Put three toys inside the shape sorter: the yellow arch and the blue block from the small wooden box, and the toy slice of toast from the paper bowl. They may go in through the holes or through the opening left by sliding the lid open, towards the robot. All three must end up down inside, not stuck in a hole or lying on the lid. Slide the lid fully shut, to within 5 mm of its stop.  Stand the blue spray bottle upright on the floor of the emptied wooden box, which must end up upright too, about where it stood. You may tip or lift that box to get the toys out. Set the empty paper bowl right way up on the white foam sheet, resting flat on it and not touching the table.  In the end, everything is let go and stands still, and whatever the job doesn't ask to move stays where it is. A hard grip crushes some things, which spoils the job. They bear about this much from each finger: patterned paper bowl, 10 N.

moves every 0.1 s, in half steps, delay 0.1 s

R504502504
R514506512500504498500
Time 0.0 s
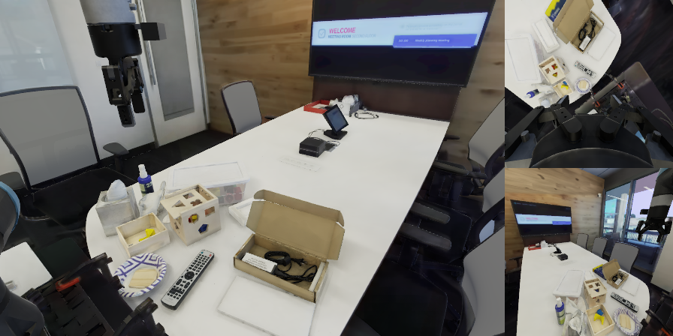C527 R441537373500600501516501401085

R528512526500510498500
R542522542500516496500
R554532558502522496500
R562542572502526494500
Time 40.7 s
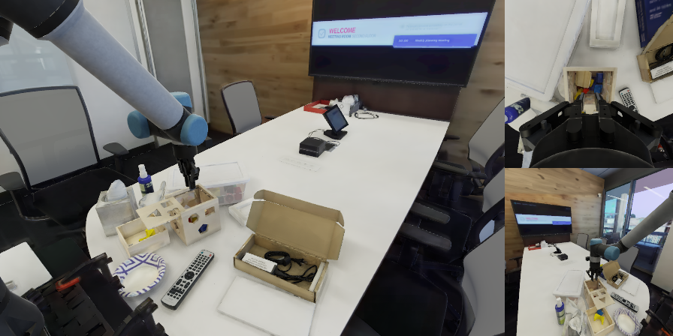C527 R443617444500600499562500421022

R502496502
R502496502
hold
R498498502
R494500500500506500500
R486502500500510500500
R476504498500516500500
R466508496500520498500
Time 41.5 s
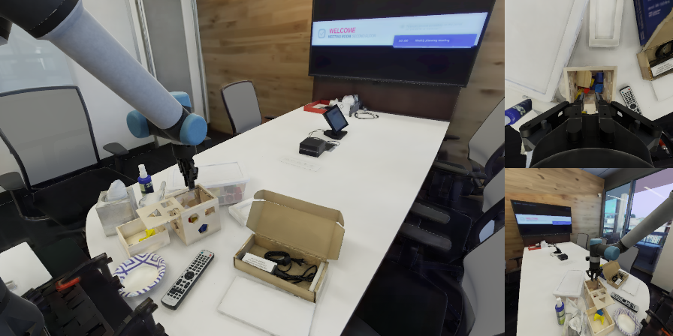C527 R441617444500600500558500418022

R458510494498526498500
R452510494498528498500
R448512492498532500500
R442512488498536500500
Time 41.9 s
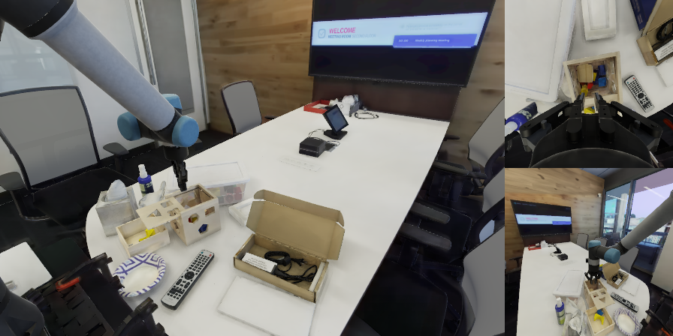C527 R433618443501600499542498409022

R438514486498540498500
R434514486498540498500
R434516484498542496500
R432514480498544498500
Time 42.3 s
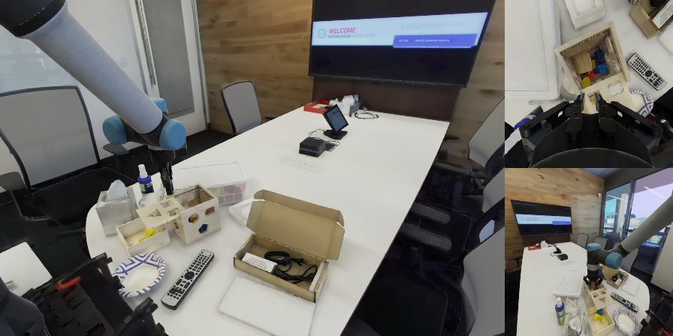C527 R422621441501600497518497402022

R432514476498546496500
R430514476498548496500
R430516474498548496500
R432516472498548496500
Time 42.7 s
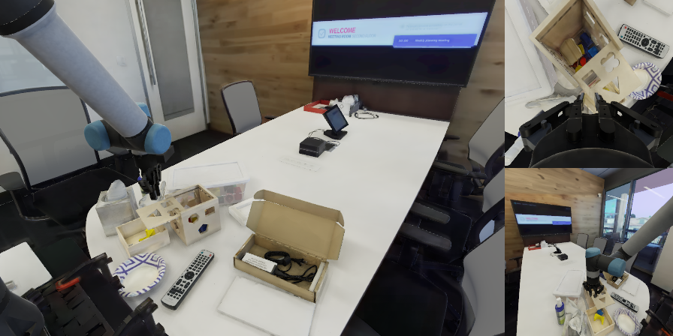C527 R409623437503600495487496401022

R434514470498546496500
R438512470498546494500
R440512470500544494500
R444512468500542494500
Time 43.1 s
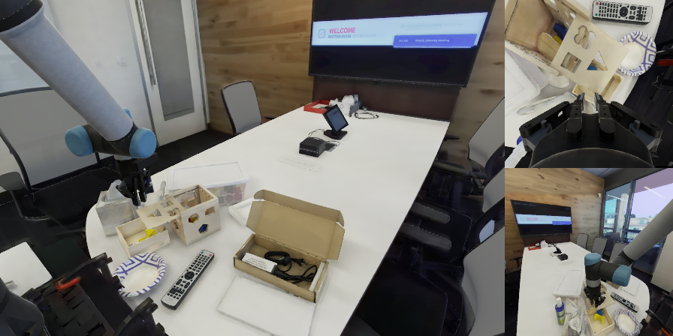C527 R398626432504600494458496409022

R446512468500540496500
R452510468500538496500
R456510470500536496500
R460508472500532494500
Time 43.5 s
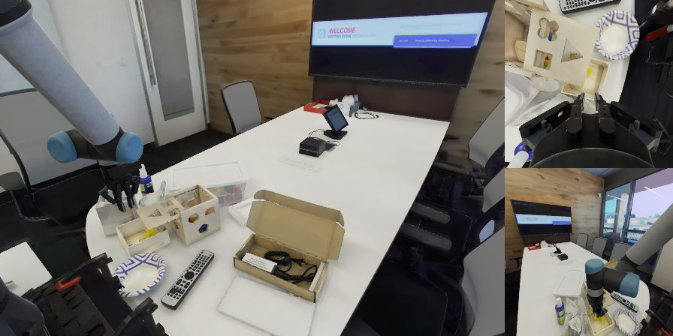C527 R389628427505600493437498422022

R466506476500528496500
R472506478500522496500
R478504482500518498500
R482504484500512498500
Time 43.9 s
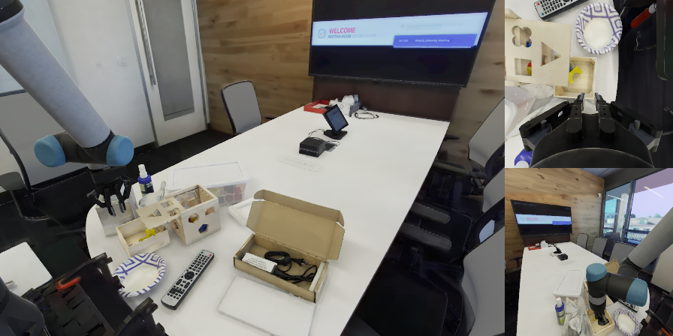C527 R384629423506599492426499433022

R488502490500508498500
R494502494
R498502496
R498502496
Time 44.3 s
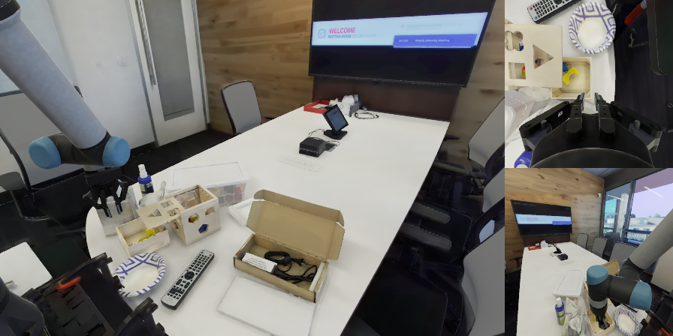C527 R382629423507599492423500436022

R498502496
hold
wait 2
R500512498
R500524498
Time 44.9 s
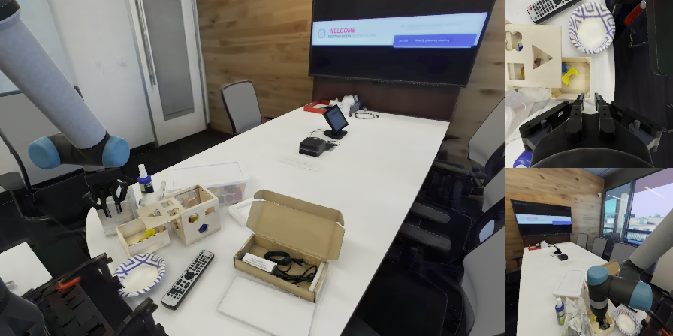C527 R382630422507599492423500436022

R500534496
R500534496
R500532496
R500532496
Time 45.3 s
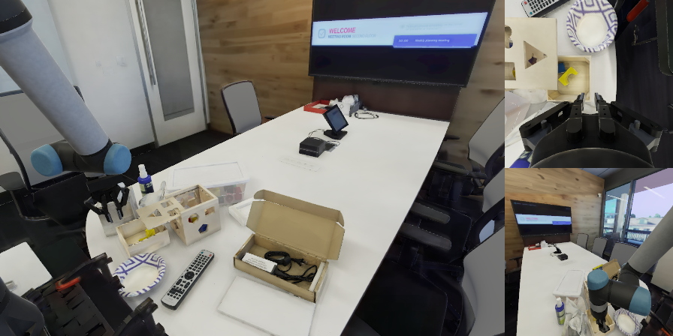C527 R382635422507599492423500436022

R500532496
R500534496
R502536496500498500500
R502532494
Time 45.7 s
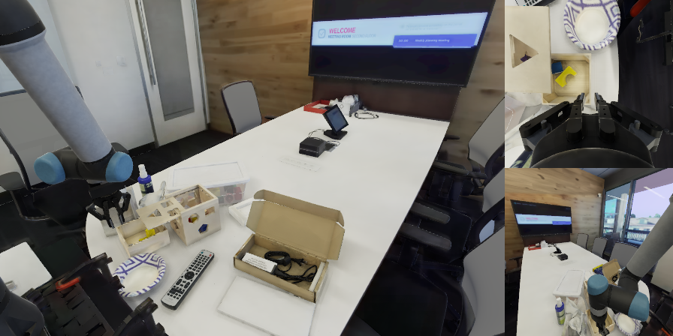C527 R382640422507599492424500436022

R500532496
R500532496
R500536498
R502528500
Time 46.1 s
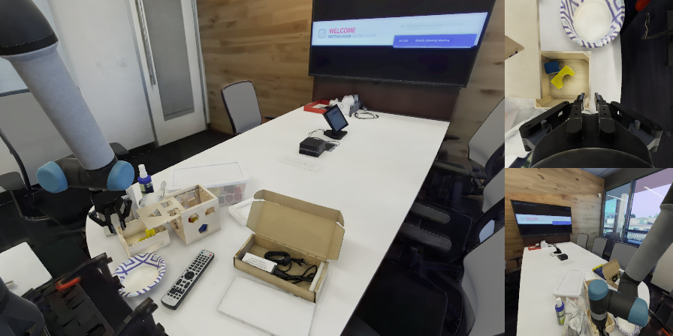C527 R382646421507599492424500435022

R502522500
R502512500
R502508502
R502504502
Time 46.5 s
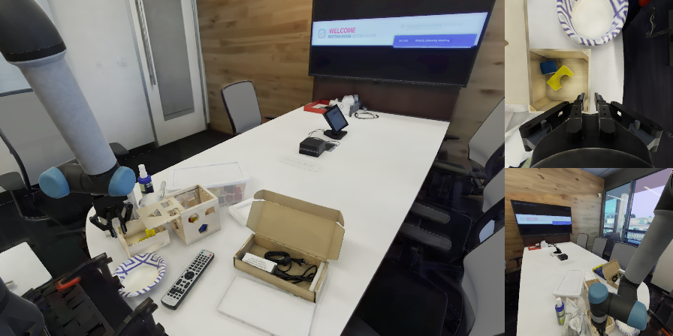C527 R382649421507599492424500435022

hold
R502502502500500500478
R502502502500500500478
R500502500500500500479
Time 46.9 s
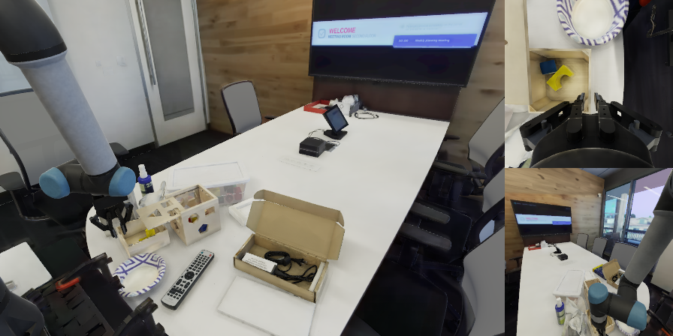C527 R382649421507599492424500435007

R500500500500500500493
R500500500500500500495
R500500500500500500495
R500500500500500500495
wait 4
R492482494
R484464488
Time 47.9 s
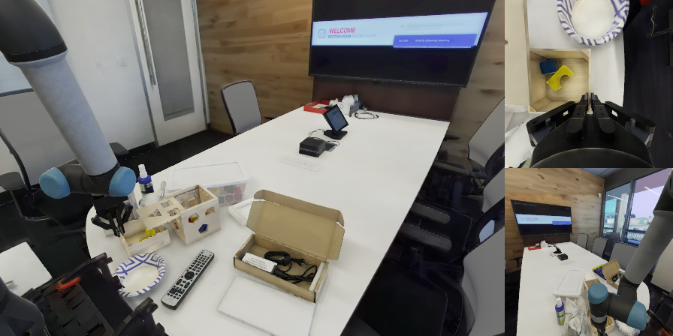C527 R382648421507599492424500435005

R478462482500500502495
R478474480500500506495
R478482478500500506495
R478482478500500506495
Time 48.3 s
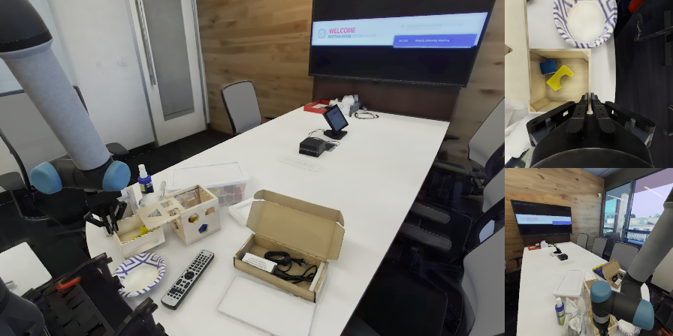C527 R378643417504600492424498435005

R478482478500500506495
R480484482
R480484482502500506495
R480482480
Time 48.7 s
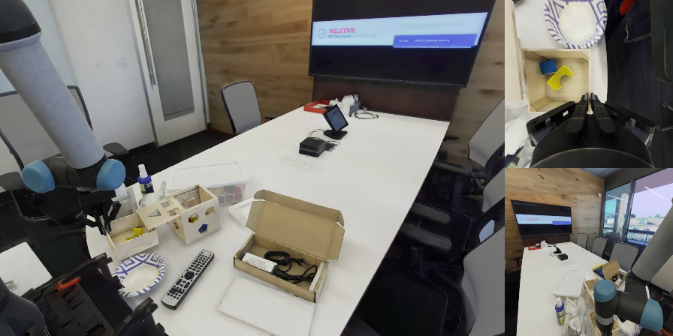C527 R375641414502600492424496435005

R478480478502500506495
R478480478500500506495
R478482478500500506495
R480484482500500506495
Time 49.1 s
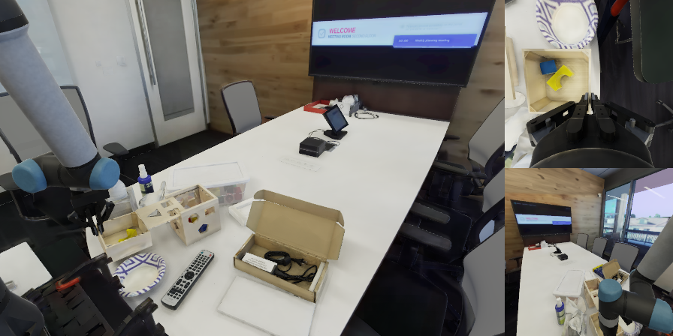C527 R371637410497600492424493435005

R488456482502500514495
R494430480502498524495
R498408478504500530495
R496408478504500530495
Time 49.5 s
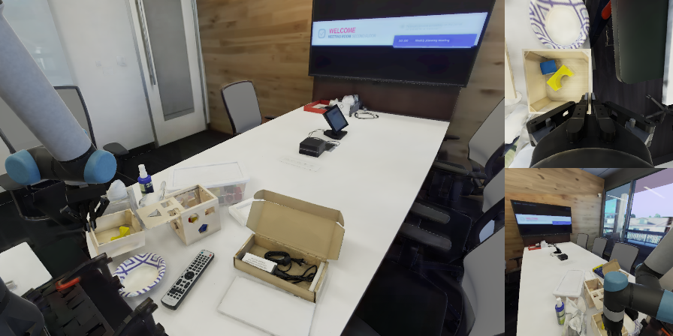C527 R370627407485599493426484435005

R512400488504504532495
R528394498504506534495
R538388506506508538495
R538388506506508538495
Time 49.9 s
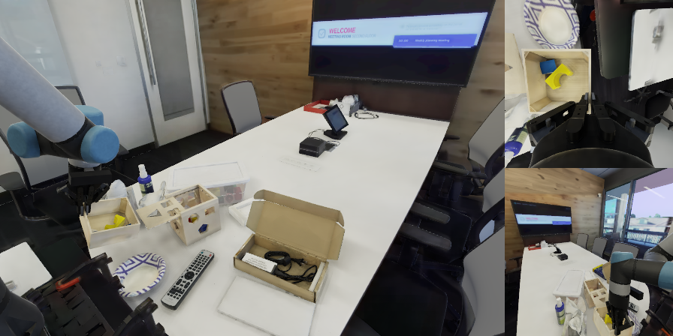C527 R373609405464593496429469437005

R536394516506510530495
R532402526504512522495
R528408532504514518495
R528408532504514518495
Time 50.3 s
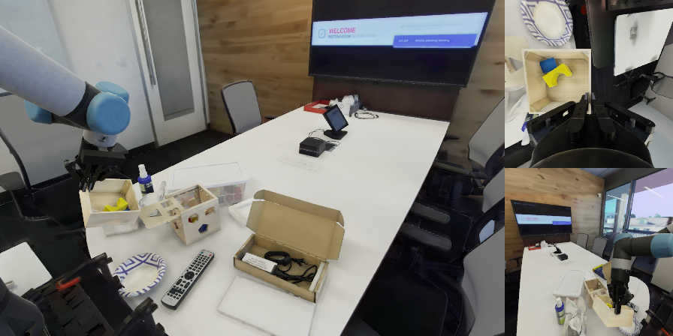C527 R379591409448585501431458441005

R520440520504508510495
R508472510
hold
hold
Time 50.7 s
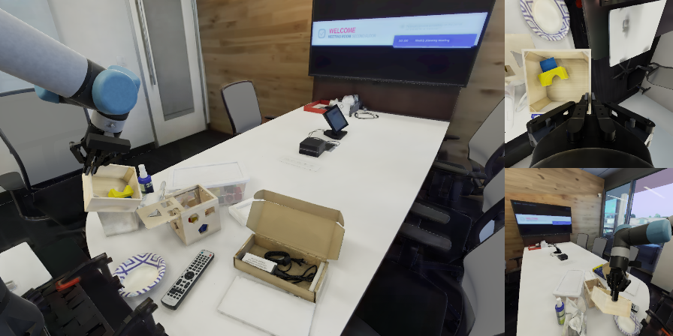C527 R381583411444583504430456443005

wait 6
R504498508502502506495
R512496532504506522495
R530490568508512542495
R556484602516520558495
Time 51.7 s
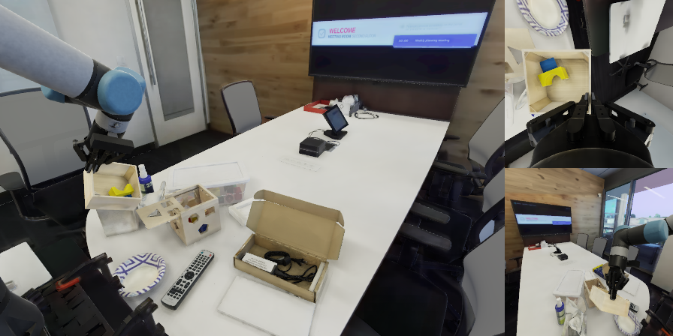C527 R383582417435575508434449444005

R592482626524530564495
R628488636528542566495
R658496632530548560495
R670508615528550550495
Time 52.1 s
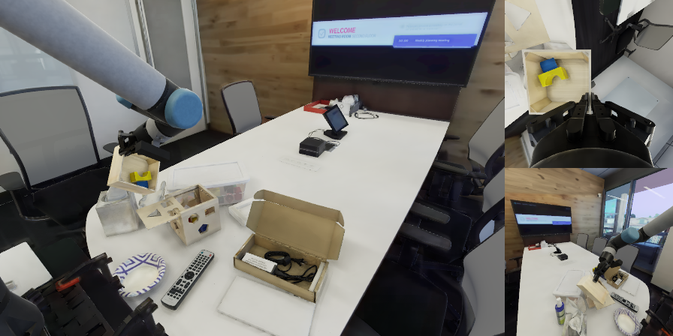C527 R404579441416540536446434448005

R654516584522544536495
R608516550512532522495
R550510520506514510495
R514504504
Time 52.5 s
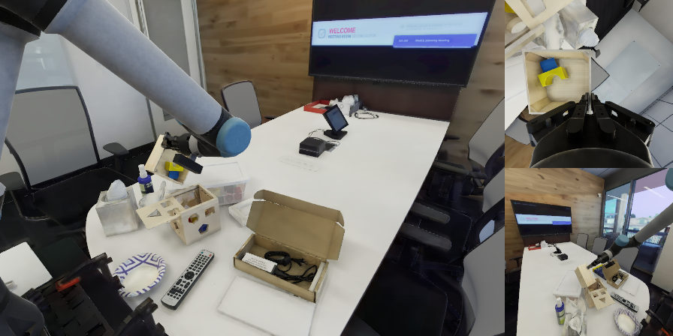C527 R425580453421521557447430452005

R502504500
R502504498
R502504500
R502504500
hold
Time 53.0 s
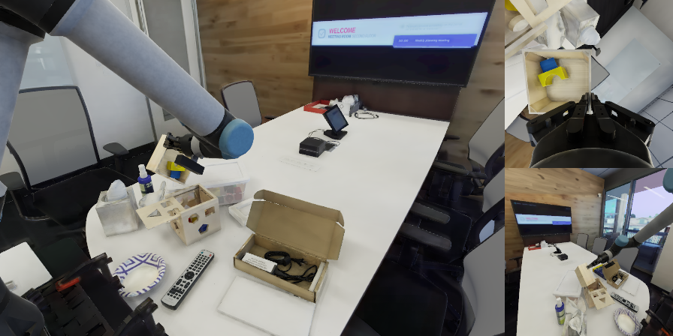C527 R425581453421521557447430452005

hold
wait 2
R508504492504500506495
R518506484510500512495
R524510480514502516495
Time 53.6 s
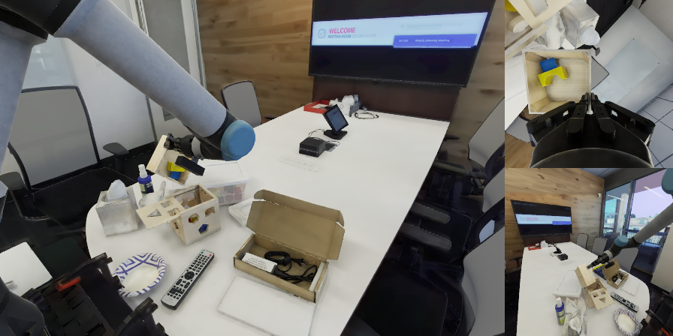C527 R426581451420517557450429450005

R524510482514502516495
R524510482514500516495
R524506480514500516495
R520506484512500514495
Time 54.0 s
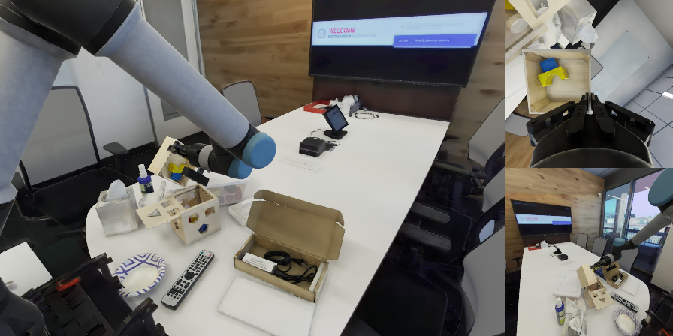C527 R431583448419503559457429444005

R518506484512500514495
R518506484512500512495
R520506484512500512495
R518506486510500512495
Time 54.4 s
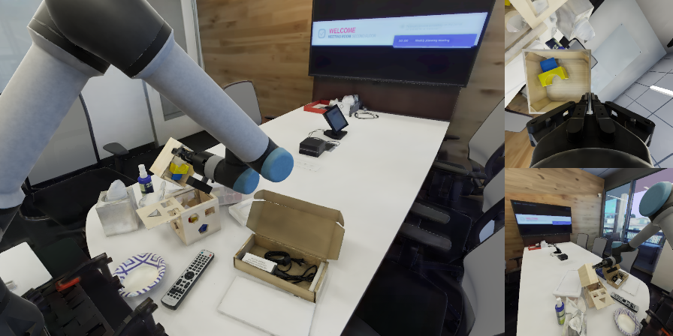C527 R434584445419492559463430439005

R516506486510500512495
R514506486508500510495
R512504488508500510495
R512504490506500508495
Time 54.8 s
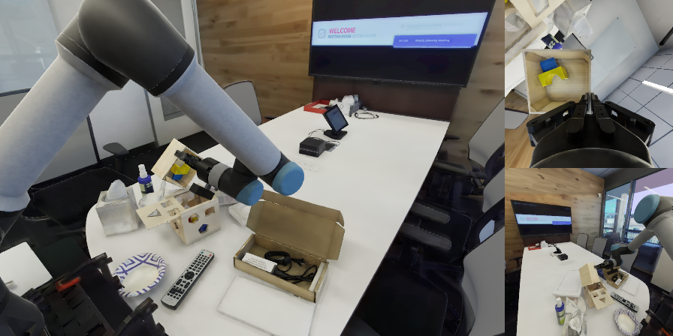C527 R437585443420483558467431435005

R510504492506500508495
R508504494504500506495
R506504494506500506495
R506502492506500504495
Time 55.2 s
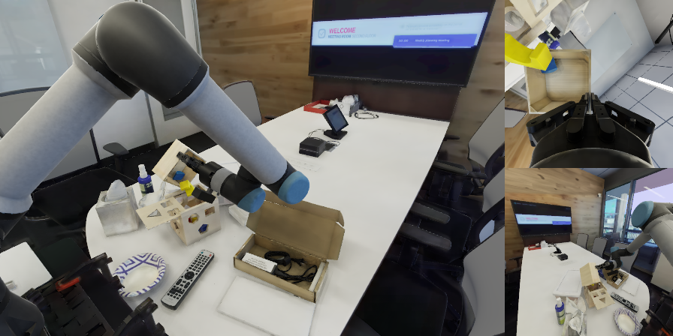C527 R439586442421478557470432433005

R508502492504500504495
R508502494504500506495
R506502494504500506495
R504502494
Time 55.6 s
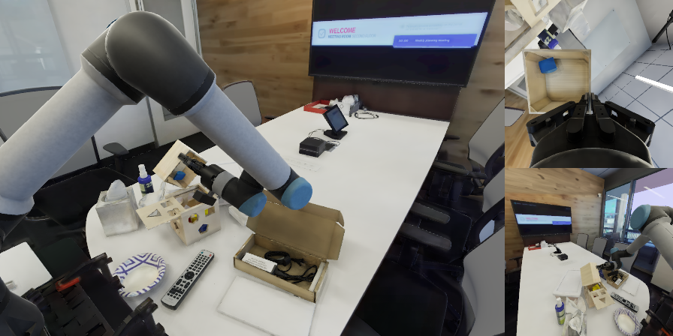C527 R440586440422473557472433431005

R504502496502500502495
R504502496502500504495
R504502496
R504500496502500504495
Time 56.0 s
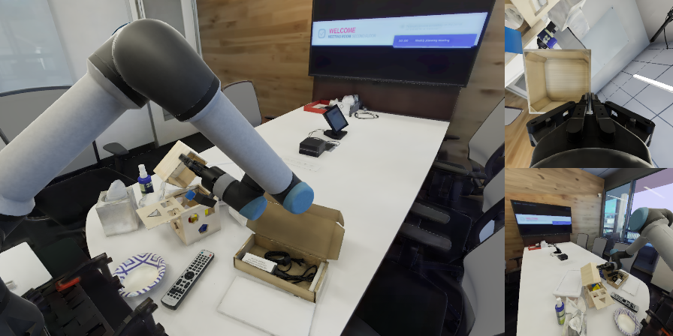C527 R441586440423471556474434430005

R504500496504500502495
R504502496
R504502496502498504495
R506502496502500504495
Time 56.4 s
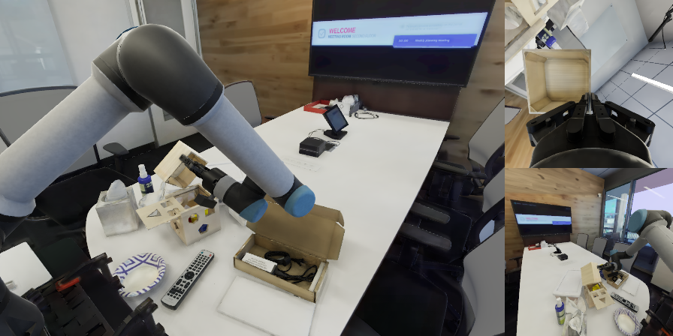C527 R442587439423469556475434429005

R504502496
R504502496504500502495
R502500496
hold
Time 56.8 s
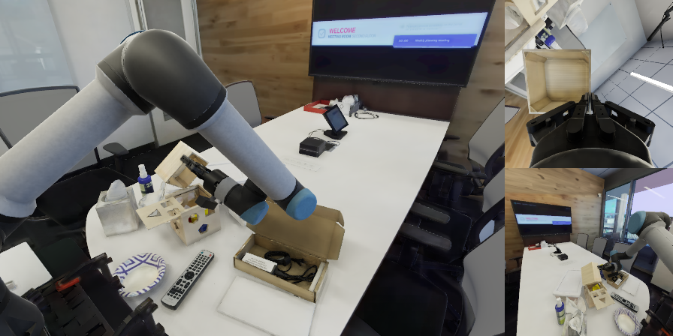C527 R442587439423467555476435428005

hold
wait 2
R488478496490500490495
R476458494480500478495
R470440492472500468495
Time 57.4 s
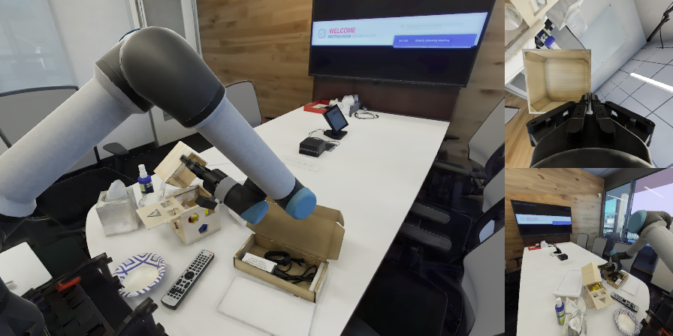C527 R440584438422475557472433431005

R472440494472500466495
R472438494472500466495
R470438494472500468495
R470438492472502468495
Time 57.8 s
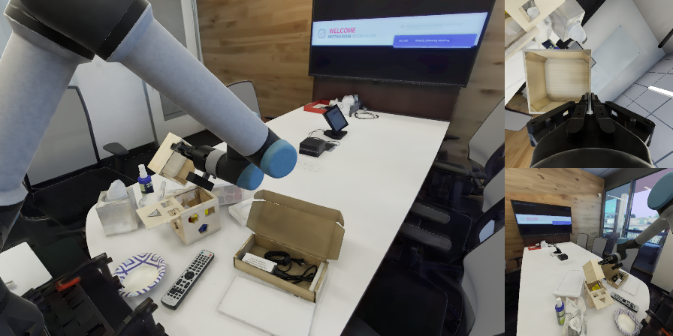C527 R435573437419502558457429444005

R470440492472502468495
R480460496482500478495
R490482500492500492495
hold
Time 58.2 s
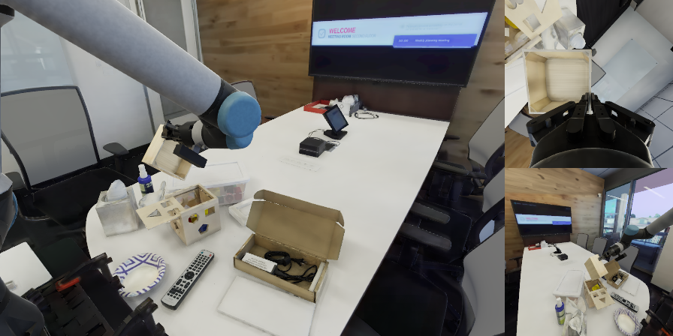C527 R431566436421521558447430453005

hold
hold
hold
R488504498498496498495
R460514494494486496495
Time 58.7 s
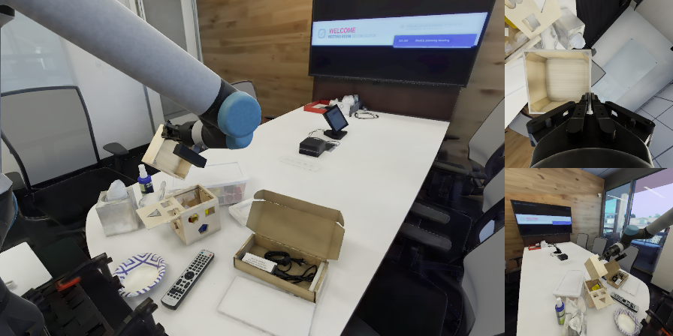C527 R431566436421521557447430453005

R420528486488474490495
R382544476480462484495
R358560464474454478495
R346574448468446470495
